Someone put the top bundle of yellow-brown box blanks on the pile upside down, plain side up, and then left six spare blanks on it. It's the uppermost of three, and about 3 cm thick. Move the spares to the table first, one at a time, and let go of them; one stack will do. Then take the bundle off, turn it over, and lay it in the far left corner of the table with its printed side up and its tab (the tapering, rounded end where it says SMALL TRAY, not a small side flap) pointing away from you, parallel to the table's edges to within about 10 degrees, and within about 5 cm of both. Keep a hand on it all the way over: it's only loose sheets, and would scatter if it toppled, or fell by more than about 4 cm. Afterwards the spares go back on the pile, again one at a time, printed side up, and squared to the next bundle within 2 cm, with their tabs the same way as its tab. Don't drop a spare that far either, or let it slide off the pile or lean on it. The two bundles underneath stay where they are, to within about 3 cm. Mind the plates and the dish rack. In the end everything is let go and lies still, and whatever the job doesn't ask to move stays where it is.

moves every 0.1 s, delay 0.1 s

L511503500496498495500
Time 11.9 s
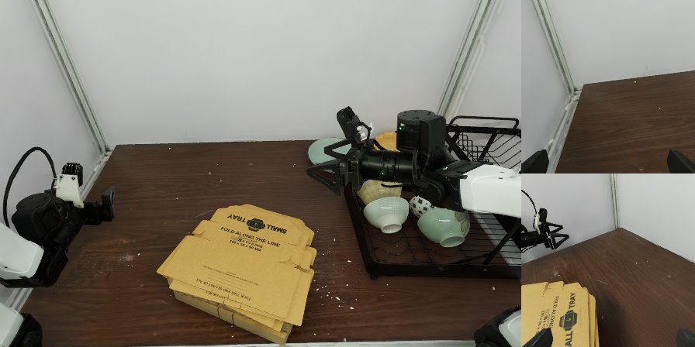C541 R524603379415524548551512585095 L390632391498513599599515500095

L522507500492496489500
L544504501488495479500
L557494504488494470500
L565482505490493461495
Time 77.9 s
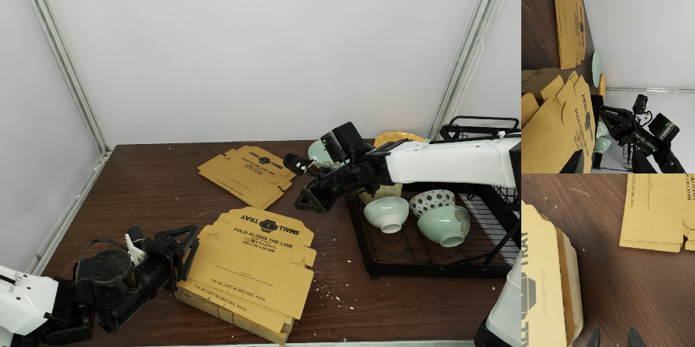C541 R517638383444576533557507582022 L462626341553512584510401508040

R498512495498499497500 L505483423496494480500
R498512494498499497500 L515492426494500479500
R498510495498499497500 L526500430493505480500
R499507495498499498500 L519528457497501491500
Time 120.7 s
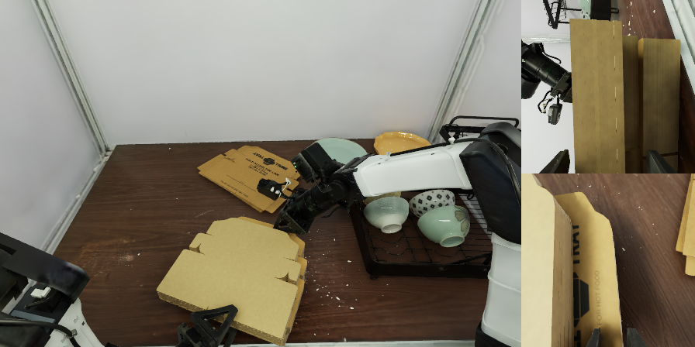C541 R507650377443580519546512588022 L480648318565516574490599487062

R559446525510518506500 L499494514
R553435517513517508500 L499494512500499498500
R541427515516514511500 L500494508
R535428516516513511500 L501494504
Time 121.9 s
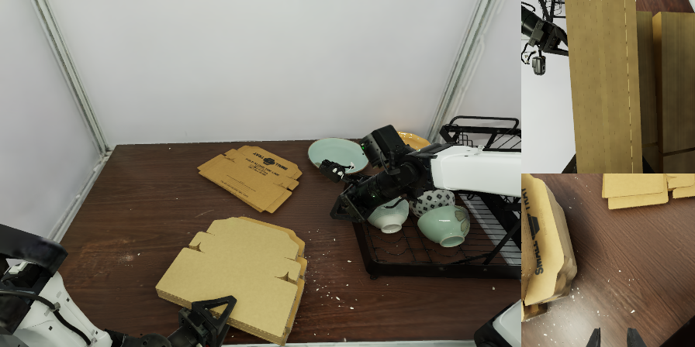C541 R537638374451582530566512575022 L480644322565519574488598486036

R495461522514502509500 L502475506500498495466
R493466520513501508500 L502478506501498497467
R492474517510500506500 L503475505501498497468
R492483513507500504500 L504472504501499497468
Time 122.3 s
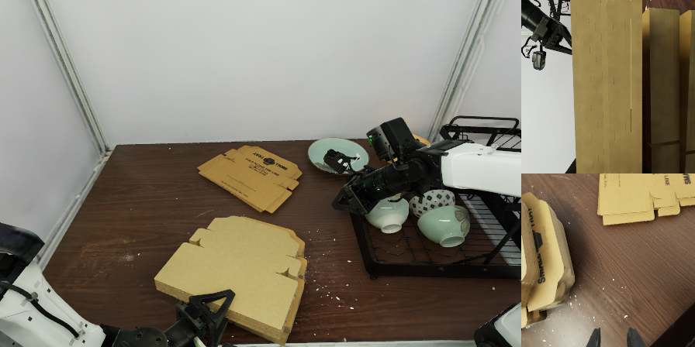C541 R537631378447576538566509574022 L479641323564518574490598486033

R495491508504500502500 L504465503501499497490
R498498503 L505459502501499496490
R499502500 L506461502501498495490
R500503499 L507465503501498493490
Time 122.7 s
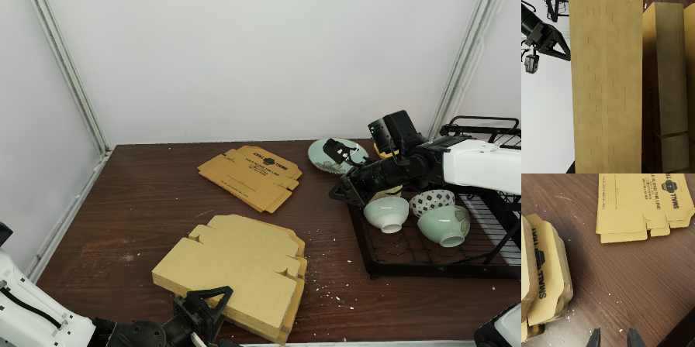C541 R535628380445573542566507575022 L478638323564522574484598486033

R500503499 L509467503501497491490
R500503499 L509468503501497490490
R500503499 L509468503501497490490
R500503499 L508468503501497489490
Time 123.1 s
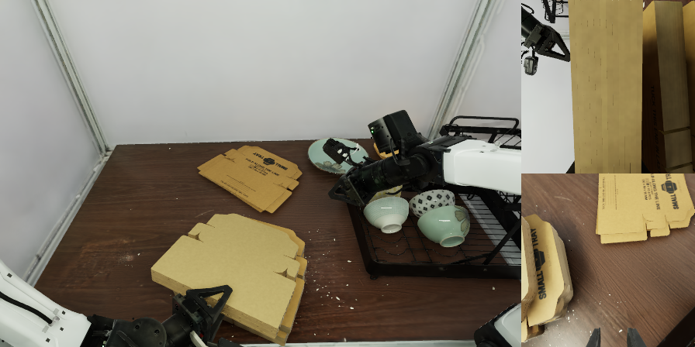C541 R535628380445573542566507574022 L478638323564522574482597486032

R501503500 L508469503501497489490
R501503500 L507470503501497488490
R501503500 L507471503501498488490
R501503500 L506474502500498489490
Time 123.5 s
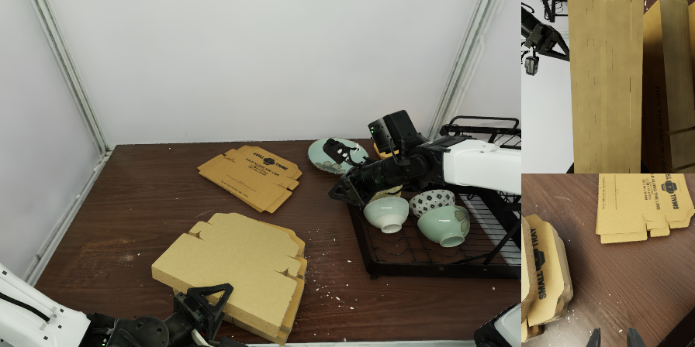C541 R535628380445573542566507574022 L479636323563522575483597486032

R501503500 L506478501500499490490
R501503500 L505478501500499490490
R501502499 L505480501500499490490
L504482501500499491490
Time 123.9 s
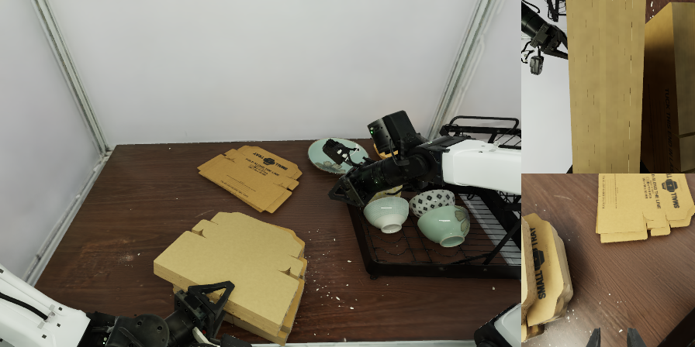C541 R535628380445573541566508574022 L479634323563521575484598486032

L503485501500499492490
L502487501500499492490
L502489501500499493490
L501491501500499495490
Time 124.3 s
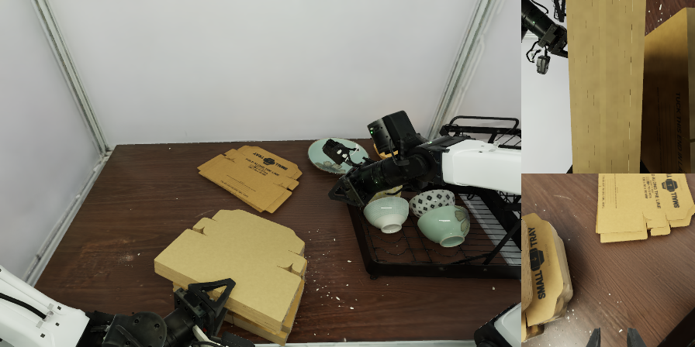C541 R535628380445573541566508574022 L480632323564519574487598486032

L500494501500499496490
L500495501500499497490
L500495501500499497490
L500495501500499497490
L500495501500499497490
L500495501500499497490
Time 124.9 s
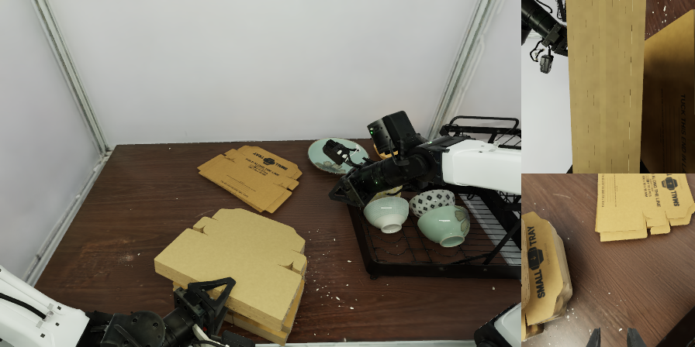C541 R536628380446573541567508574022 L480632323564518575488598486032

L501495501500500497490
L501495500500500497490
L501496500500500497490
L501495500499500496490
L501495500499500496490
L497490508497500501490
L493485516495500505490
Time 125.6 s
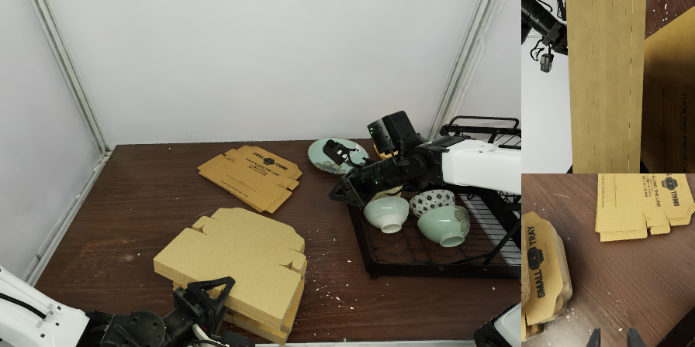C541 R536628380446573541567508574022 L480631324563518575488598487032

L486482524487498509490
L482484527481498512490
L479495526471496515490
L476509524462494518490
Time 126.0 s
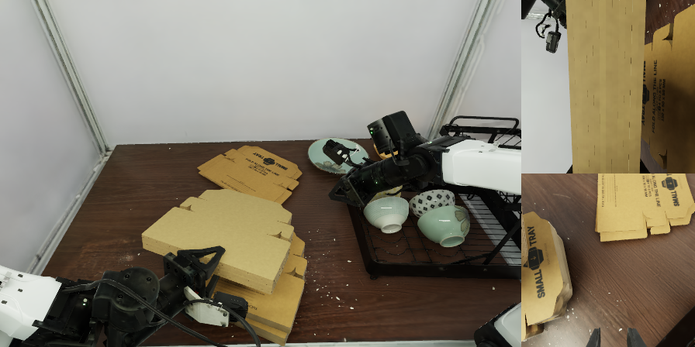C541 R536628380446573541567508574022 L474617335557526578490596476032

L479513526457490516490
L481512527455486513490
L482506529456481507490
L485501531457477504490
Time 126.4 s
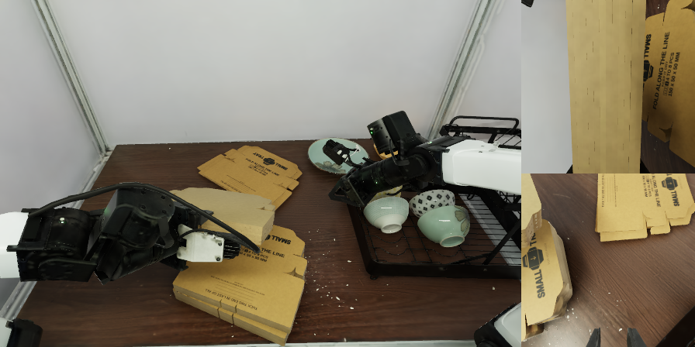C541 R536628380446573541567508574022 L469611349543556571490581443032

L481501531459473500490
L475500529460469497490
L469502527462465494490
L464504524462462493490
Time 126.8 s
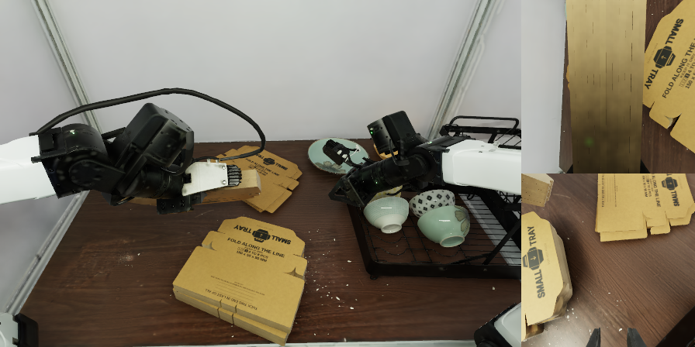C541 R536628380446573541567508574022 L464602364528573562516560422032

L464507522463458490490
L465509520464455488490
L467512517466451484490
L469513515468448481490
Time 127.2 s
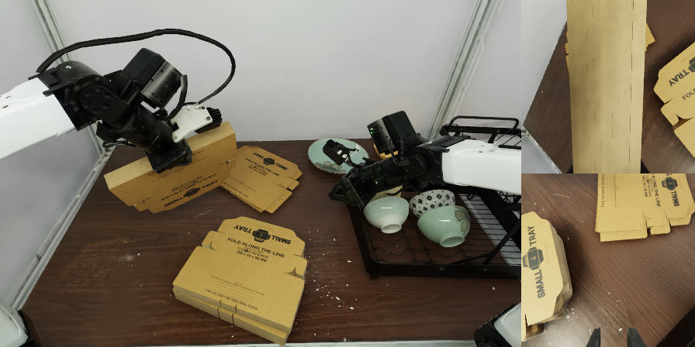C541 R536628380446573541567508574022 L454595379516582554556538426032

L472515514472446477490
L474515513474444475490
L477516513478442472490
L480516514480441469490
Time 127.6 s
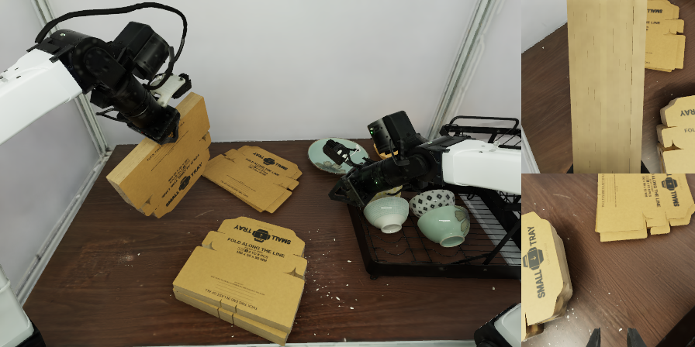C541 R536628380446573541567508574022 L444592390510585552592513462032

L483517515485441466490
L484516517488441464490
L485514520494443462490
L487511526500444460490
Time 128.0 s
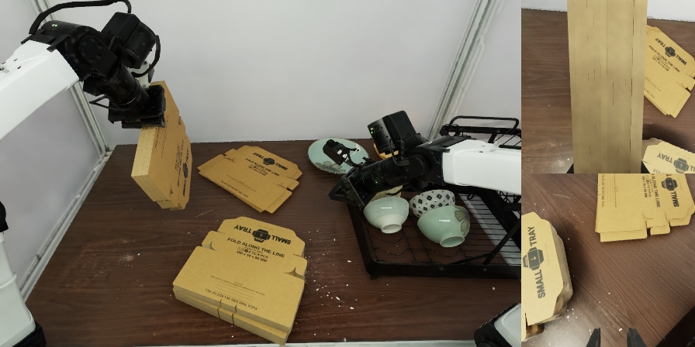C541 R536628380446573541567507574022 L436591397506584554598484514032

L486508531507447459490
L483506534513449458490
L478498530518454459490
L474485528525457459490
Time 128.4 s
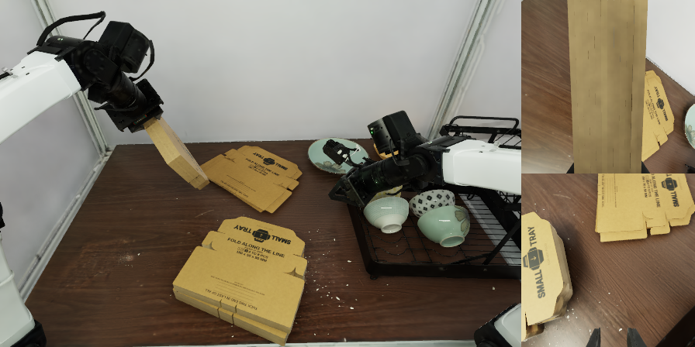C541 R536628380446573541567507574022 L429597407501578562574458552032

L471473528532462460490
L471465530538465461490
L470466533542470463490
L470468536544474465490
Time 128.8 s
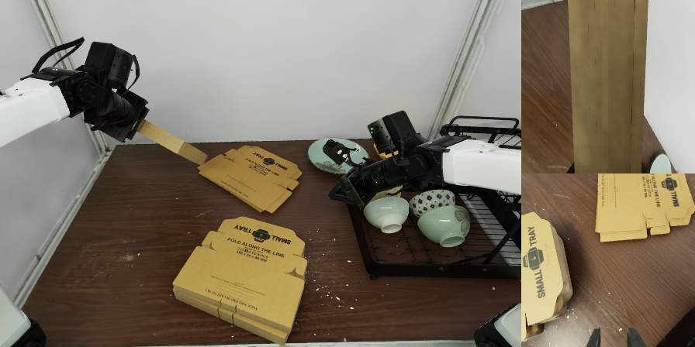C541 R536628380446573541567507574022 L418599412493564577544433560032

L471477537543478468490
L472481537542481471490
L474485536541485474490
L476488536541487475490
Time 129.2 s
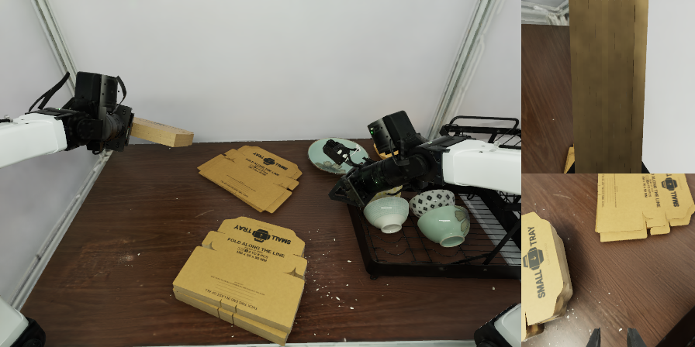C541 R536628380446573541567507574022 L406607419483547587524417550032

L480494539540490477490
L481503542538491479490
L484511541535494481490
L484515537532496483490
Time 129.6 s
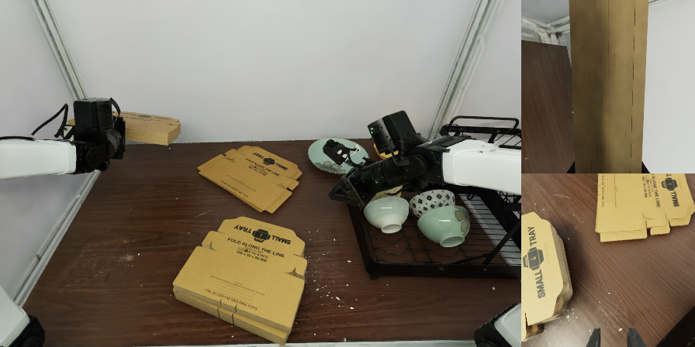C541 R536628380446573541567507574022 L396617428474531591514408536032

L493521525528499484490
L501525514524501485490
L508520506522503486490
L513516504521504486490
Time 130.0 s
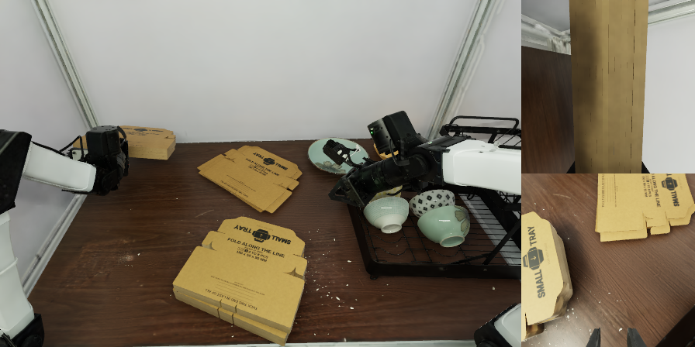C541 R536628380446573541567508574022 L391636431469530590512407535032

L514511504519505486490
L514507504518504486490
L514494505518504486490
L514489505517505487490
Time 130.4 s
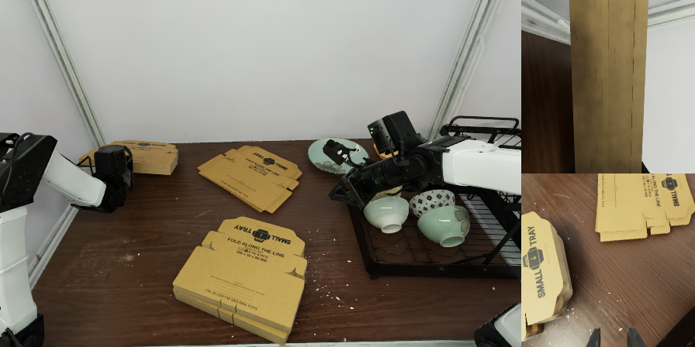C541 R536628380446573541567508574022 L391645431468529590511407534032

L513487504516505487490
L513486503515505488490
L514486503515505488490
L514486503515505488490
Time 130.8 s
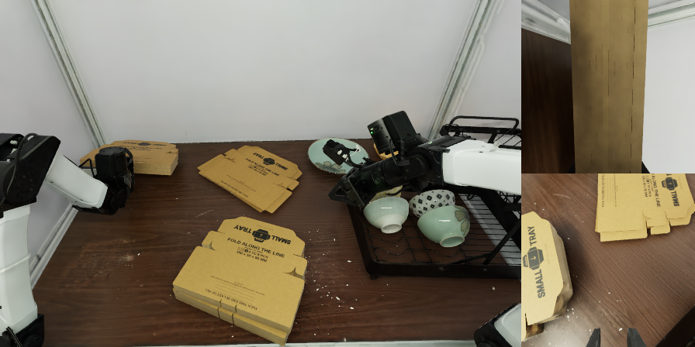C541 R536628380446573541567508574022 L391646431469529591511406533032

L513485504515505488490
L511483505514504489490
L511480506514504491490
L509478507513504494490
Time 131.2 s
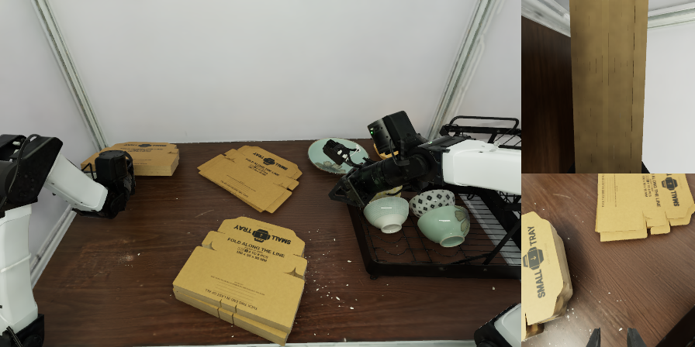C541 R536628380446573541567508574022 L391648430471529591504405532032

L507476507513503496490
L505474507513502498490
L503474506513501499490
L502473506513500499490
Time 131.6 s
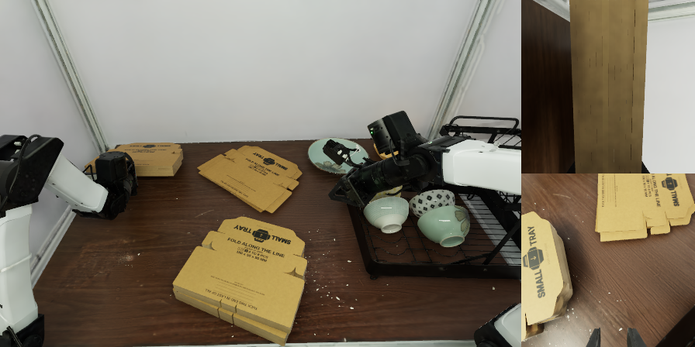C541 R536628380446573541567508574022 L393649430474530592502405531032

L500500500500500500490
hold
hold
hold
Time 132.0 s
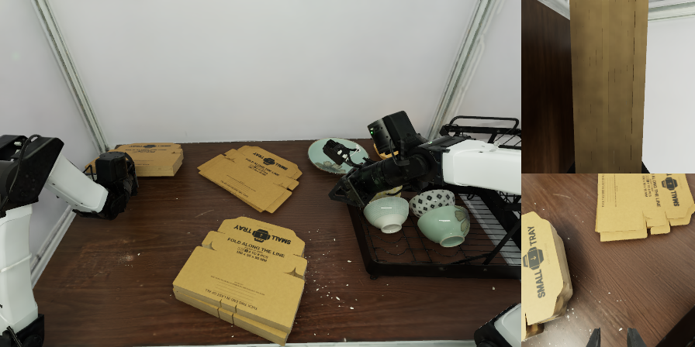C541 R536628380446573541567508574022 L393649430474530592502405531032

hold
L500499505501499501490
L499499509502499501490
L499503512505499501490
L499507515507499501490
L499510513507499501490
L499511510506499501490
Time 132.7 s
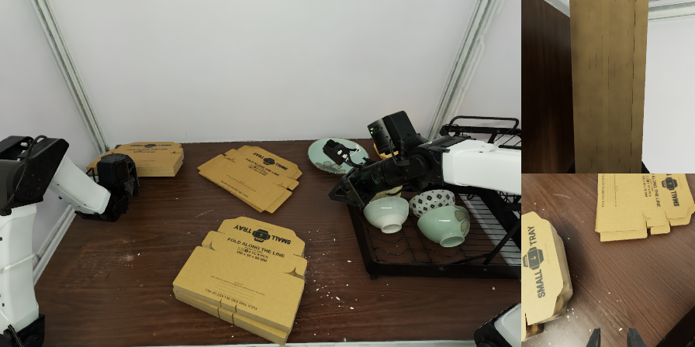C541 R536628380446573541567508574022 L393651432474526593501404527032

L499506507498499501515
L498502508491499501515
L498499510482499501533
L498499510474499502519
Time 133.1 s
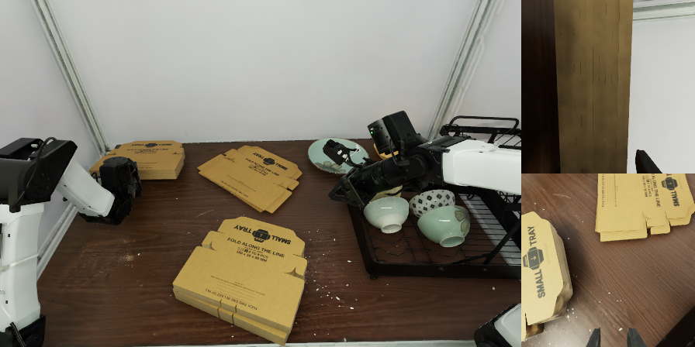C541 R536628380446573541567508574022 L393652434474527593500404528053

L498497509469500503529
L497498506467500503518
L496507501465501503524
L495518494463501503513
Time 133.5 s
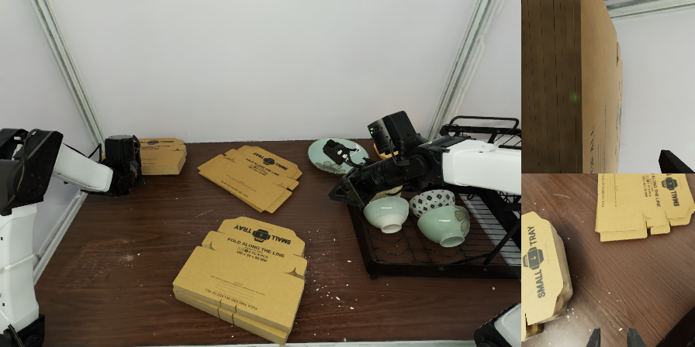C541 R536628380446573541567508574022 L395646441474543587499410544087

L494527484464501503508
L493534477466501503500
L492539473468501503500
L490543470468500504500
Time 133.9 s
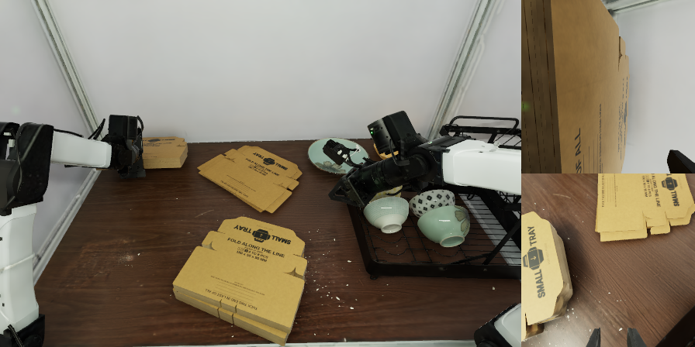C541 R536628380446573541567508574022 L397645443477556579498418557095

L488541471472500505500
L487539473476499506500
L487538474478499506500
L486536476480499506500
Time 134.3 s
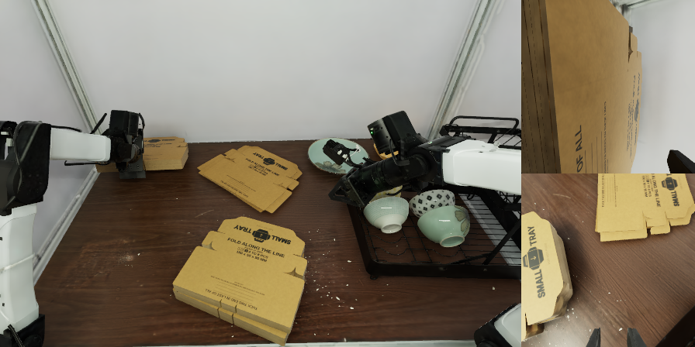C541 R536628380446573541567508574022 L397646442478563575498423564095

L486534478481499506500
L486532479482499507500
L486530480483499506500
L487525481485499506500
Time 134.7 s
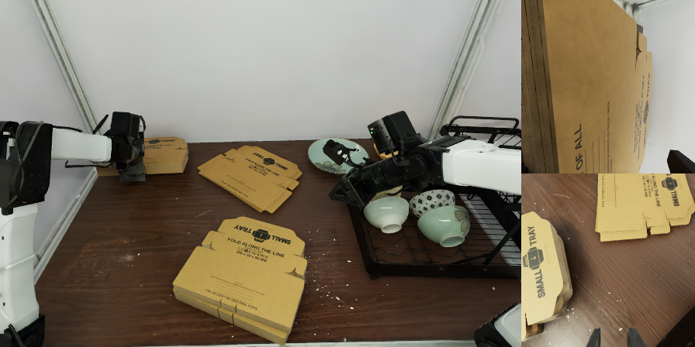C541 R536628380446573541567508574022 L397650440477567571499427568095

L489517483488499505500
L493509488492499504500
L497504492495500502500
L499505492496500501500
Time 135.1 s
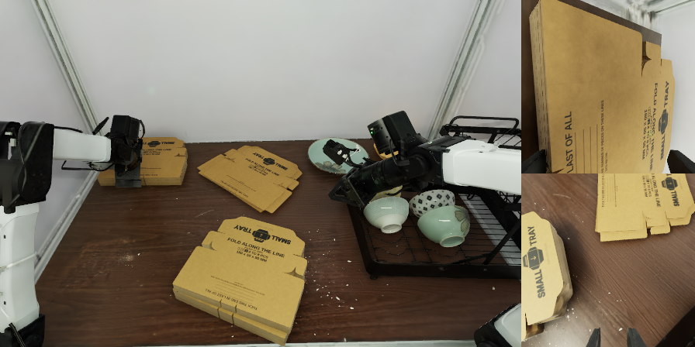C541 R536628380446573541567508574022 L394653438474571566502432573095

L500507492497500500500
L500507492497500500500
L500506492497500500500
L500507492497500500500
L499507493497500500500
L499506493497500500500
L500507493497500500500
L500506493497500500500
L501507493497500500500
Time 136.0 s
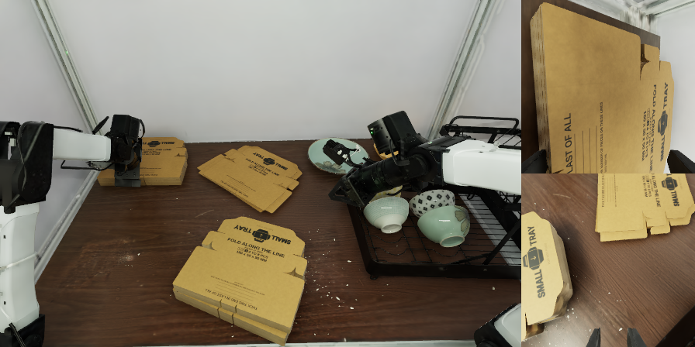C541 R536628380446573541567508574022 L393653438473571566502432574095

L501506494
L501504496
L502503497
L502502498
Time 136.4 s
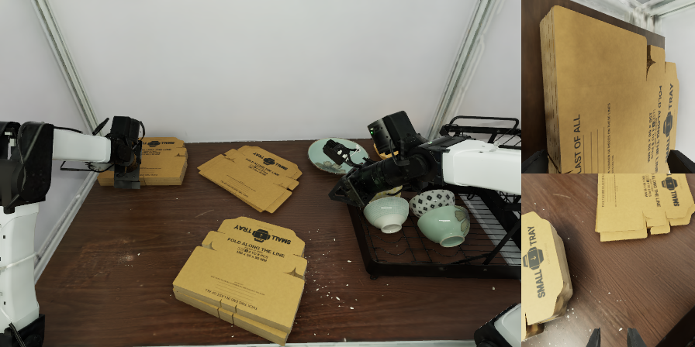C541 R536628380446573541567508574022 L393654437473572564502434575095

L502501499
hold
hold
hold
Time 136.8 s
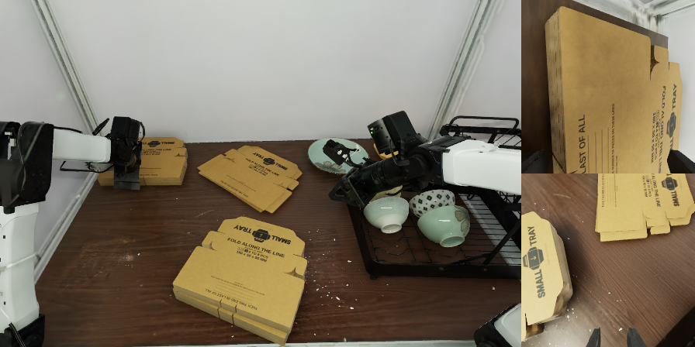C541 R536628380446573541567508574022 L393654436473572564502434575095

L502499501
hold
L503488495499501500500
L504477489498501501500
L521461494499510508490
L537450501500519514490
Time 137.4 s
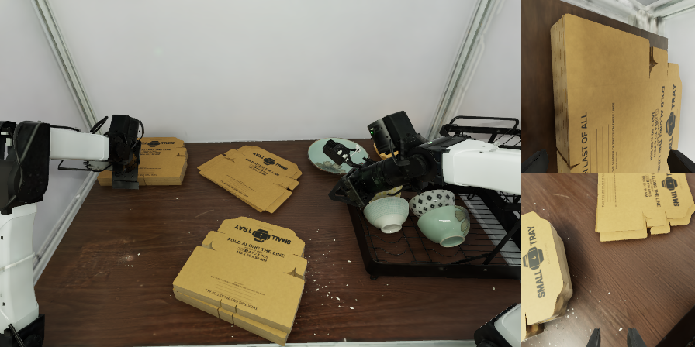C541 R536628380446573541567508574022 L393649434473573563503435576092

L552463510500532522479
L558477517498541528485
R489500515495510512500 L550492518497542530480
R477501529491520524500 L544497520498542530488
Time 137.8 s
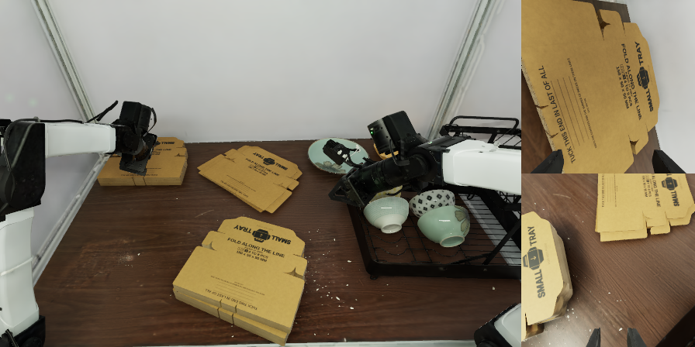C541 R535628380446573541567508573022 L409641435480570569539441571068

R469500540485531536500 L543501522499542528482
R466502545481537544500 L544508520498543528489
R470496545479541550500 L546514519496543528484
R471488545480543554500 L546518517496544527490
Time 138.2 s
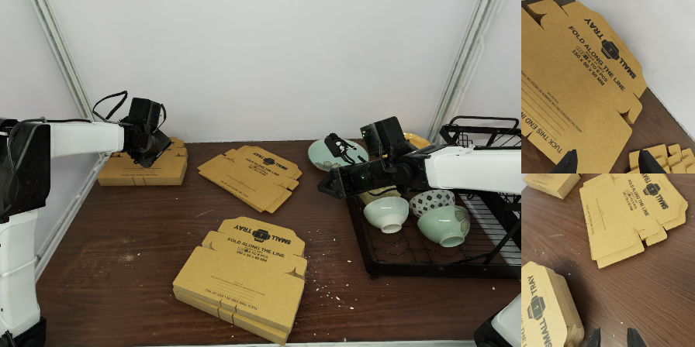C541 R529632390439562550579542544022 L418638438488567573575457551047

R473490540481541552507 L545519516495544527483
R476496537481540548507 L544519514495544527489
R479502535481538545507 L544520513494544527483
R482506534481538544500 L544523510493544527489
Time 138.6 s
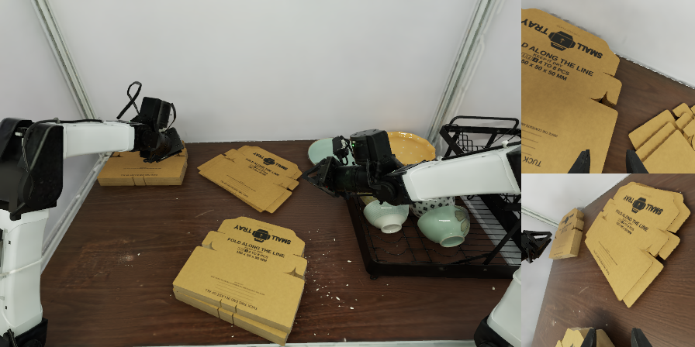C541 R522634399437547562562578504029 L428639442499568573596480520027

R477512531485531537505 L545526508492544527483
R472517529489524531500 L545527507492544527489
R470528528493516521500 L548526514496539523484
R470532530497511514500 L550525521499534519490
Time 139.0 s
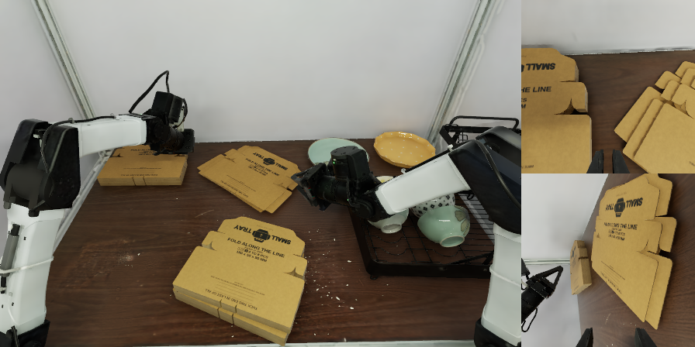C541 R515645404442543569537590475033 L439639446509572569599503484003

R479529526499507508500 L550535523500526513500
R486525520500505504500 L548545522500519509500
R491510513502503503500 L538553511497513506500
R492497512504503503500 L529554503495510504500
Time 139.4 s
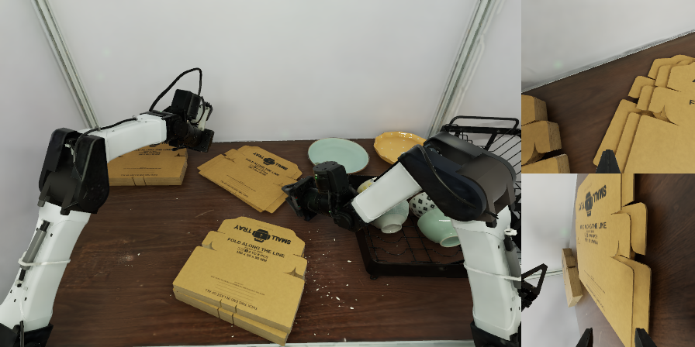C541 R511658407444546569533589468033 L452645453514571569593514466000

R493490510505502503500 L518541499496507502500
R493490510505502502500 L512525501498505501500
R493492509504502502500 L510515503500504500500
R494492508504502502500 L510514503500504500500
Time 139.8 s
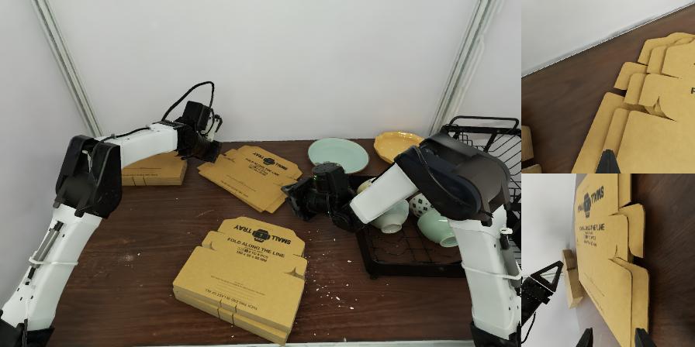C541 R511657408444544570532590469033 L454652452514574566592515463000

R494494507503501501500 L510514503500504499500
R497498503 L510514503500504499500
R499501501 L509514503500503499500
R500502500 L508511502
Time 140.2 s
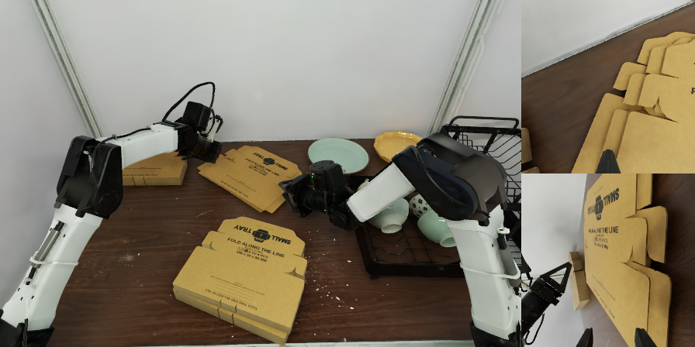C541 R509655410444541572530591471033 L454654452515574565591515462000

L506505502
L504498502
L502493503
L500493503
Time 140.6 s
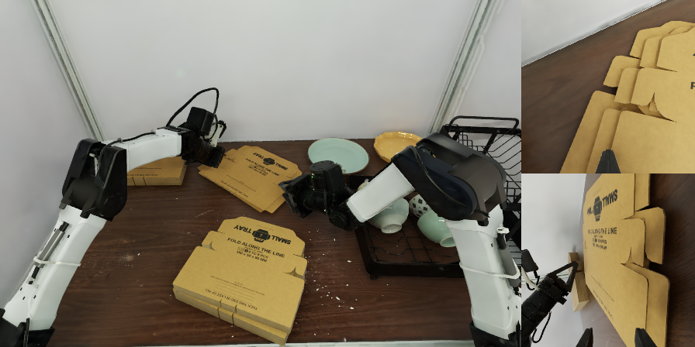C541 R509655410444541572530591471033 L456657452516575565591515460000

L499495502
L499496501
L498498500
L498499500
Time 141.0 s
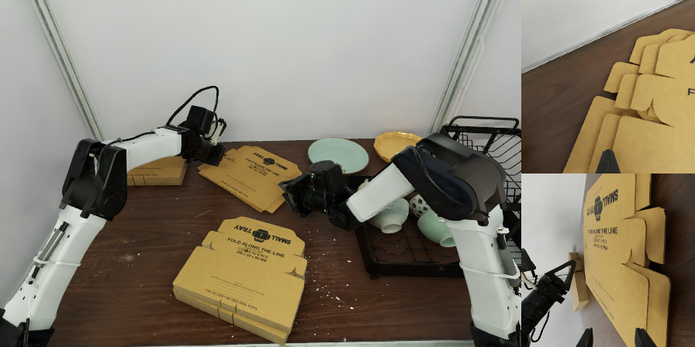C541 R509655410444541572530591471033 L456656453517574565591515461000

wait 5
R501504501 L500502499
R501506502 L502505498
R501509503 L502508498
R502510504 L502512498
R502506503 L501514498
R502501503 L501517497
